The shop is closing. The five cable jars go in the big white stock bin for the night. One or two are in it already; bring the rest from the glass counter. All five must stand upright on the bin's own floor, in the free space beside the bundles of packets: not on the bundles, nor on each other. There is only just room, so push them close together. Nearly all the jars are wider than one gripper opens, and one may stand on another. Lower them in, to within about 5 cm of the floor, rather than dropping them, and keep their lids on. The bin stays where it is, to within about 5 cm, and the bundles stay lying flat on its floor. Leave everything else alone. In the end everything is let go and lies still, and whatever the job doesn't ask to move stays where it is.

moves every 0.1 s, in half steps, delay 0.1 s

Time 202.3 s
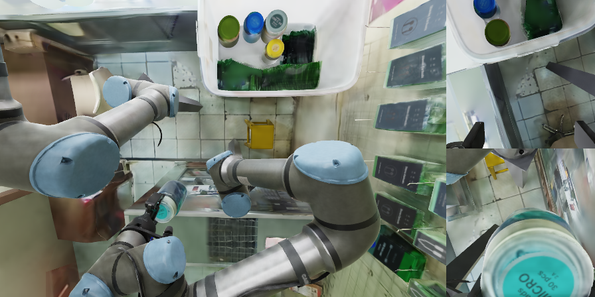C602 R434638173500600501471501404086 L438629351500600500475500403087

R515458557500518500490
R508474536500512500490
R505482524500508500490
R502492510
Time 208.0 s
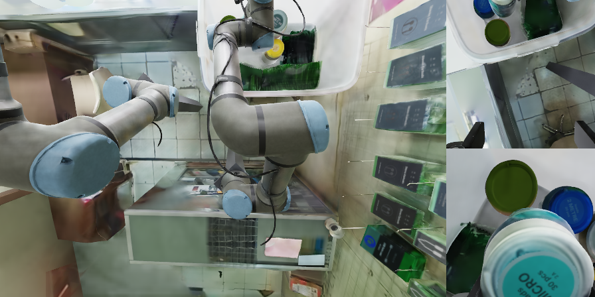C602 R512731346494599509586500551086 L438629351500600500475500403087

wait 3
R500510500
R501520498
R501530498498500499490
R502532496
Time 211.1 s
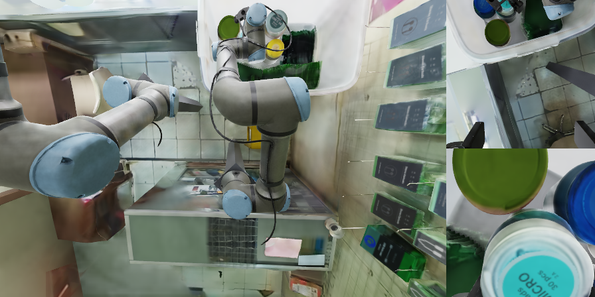C602 R513769346496600508586500551086 L438629351500600500475500403087

R500524500
R500522500
R500520500
R500518500
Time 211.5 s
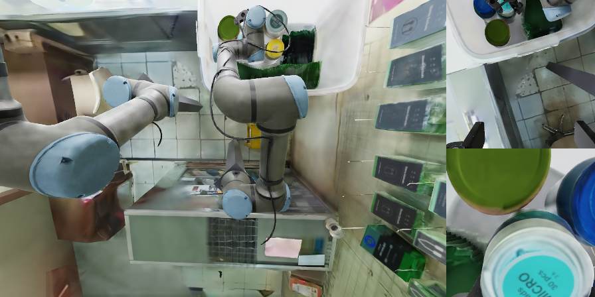C602 R513773346496600508586500551086 L438629351500600500475500403087

R500516500
R500514500
R498514499
R500510500
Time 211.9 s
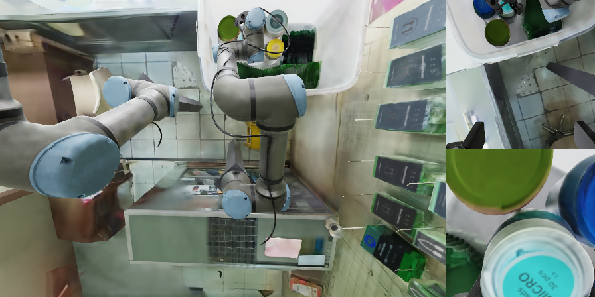C602 R513776346496600508586500551086 L438629351500600500475500403087

R500510500
R500508500
R500510500
R500508500
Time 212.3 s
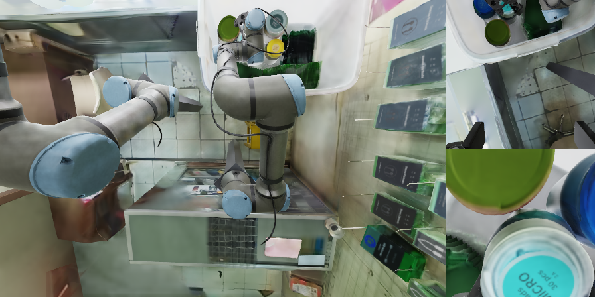C602 R513778346496600508586500551086 L438629351500600500475500403087

R500508500
R500506500
R500508500
R500506500
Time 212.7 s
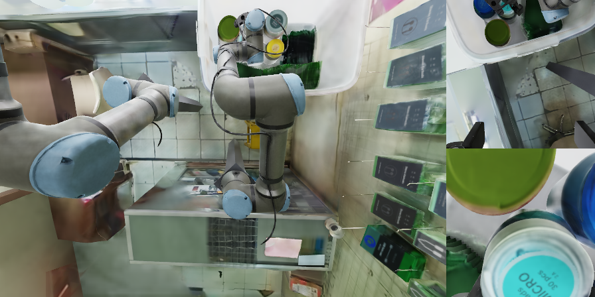C602 R513779346496600508586500551086 L438629351500600500475500403087

R500506500
R500506500
R500506500
R500506500
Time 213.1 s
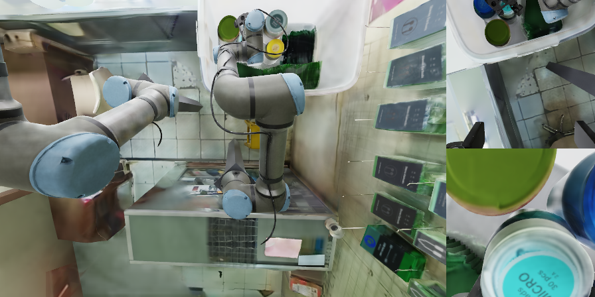C602 R513780346496600508586500551086 L438629351500600500475500403087

R500506500
R500508500
R499506497
R500506500
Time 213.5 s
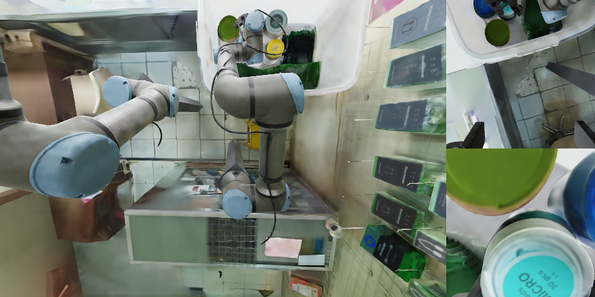C602 R513781346496600508586500551086 L438629351500600500475500403087

hold
hold
hold
hold
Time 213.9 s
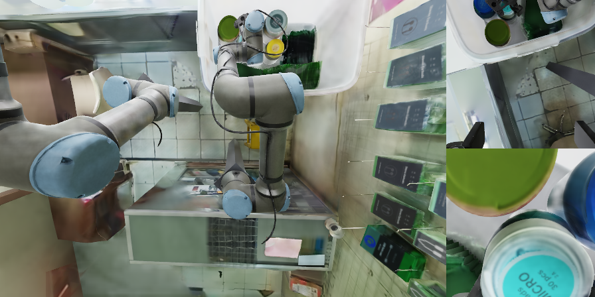C602 R513782346495600508586500551086 L438629351500600500475500403087

R499502497498500499514
hold
hold
hold
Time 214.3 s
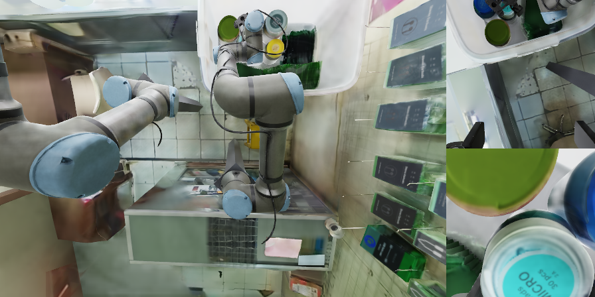C602 R513782346496600507586500551087 L438629351500600500475500403087

hold
hold
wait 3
R505486493
R507472488
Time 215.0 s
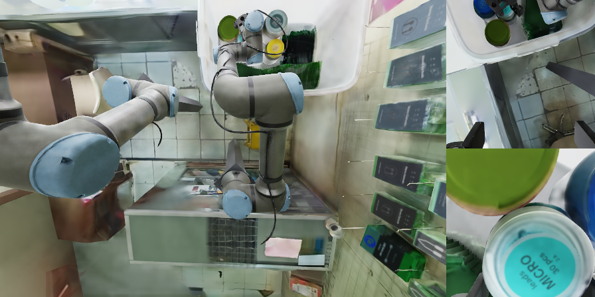C602 R513782346496600507586500551088 L438629351500600500475500403087

R509428489
R507394494
R504366500
R502362501
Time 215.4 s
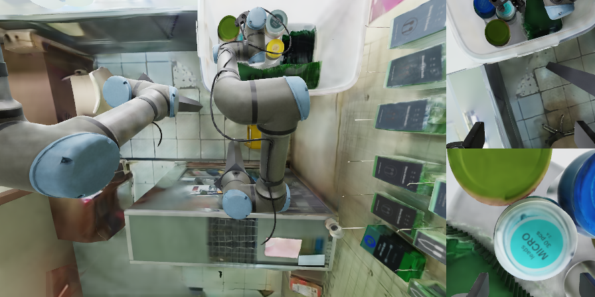C602 R514769343496600507586500551088 L438629351500600500475500403087

R500360504
R501360503
R500360504
R501360503
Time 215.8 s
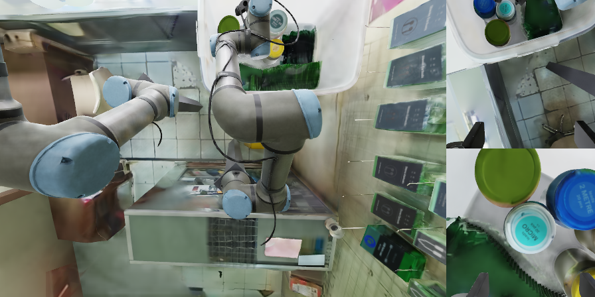C602 R514745344496600507586500551088 L438629351500600500475500403087

R501360503
R500358504
R500368504
R501376503
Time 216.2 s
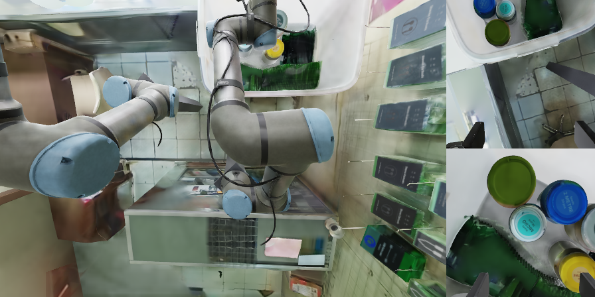C602 R514721343496600506586500551088 L438629351500600500475500403087

R501392503
R501398503
R500428504
R501448503
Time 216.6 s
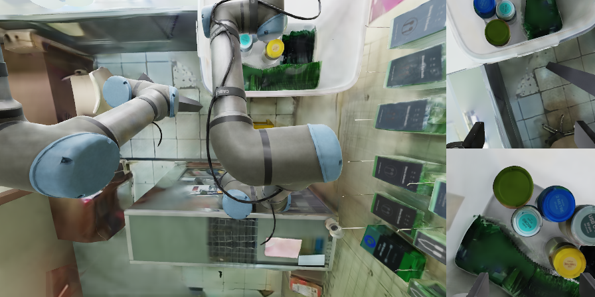C602 R514702344496600506586500551088 L438629351500600500475500403087

R501476503
R501484503
R501492503
R501492503
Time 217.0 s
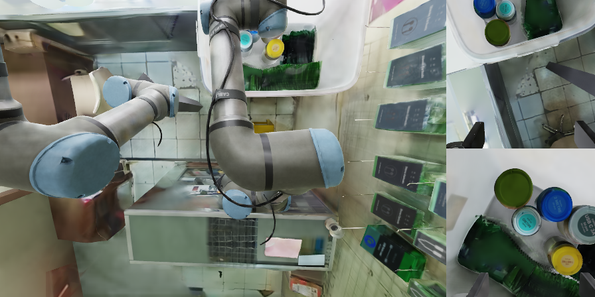C602 R514698344496600507586500551088 L438629351500600500475500403087

R502494501
R502494501
R502494501
hold
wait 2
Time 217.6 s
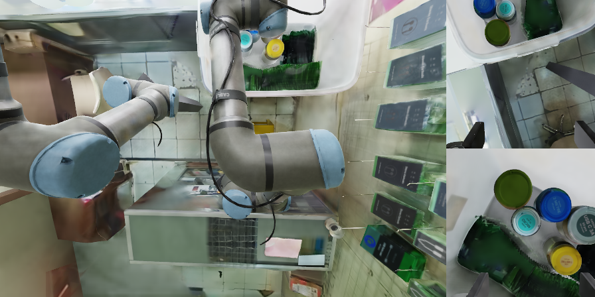C602 R514698344496600507586500551088 L438629351500600500475500403087

hold
hold
hold
hold
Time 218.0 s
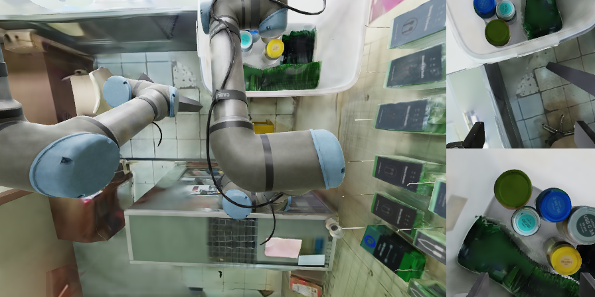C602 R514697344496600507586500551088 L438629351500600500475500403087

hold
hold
hold
hold
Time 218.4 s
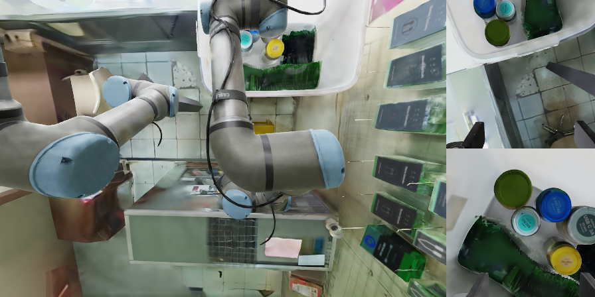C602 R514697344496600507586500551088 L438629351500600500475500403087

hold
hold
hold
hold
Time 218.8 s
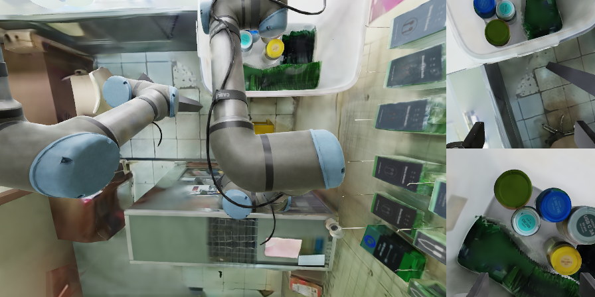C602 R514697344496600507586500551088 L438629351500600500475500403087

done
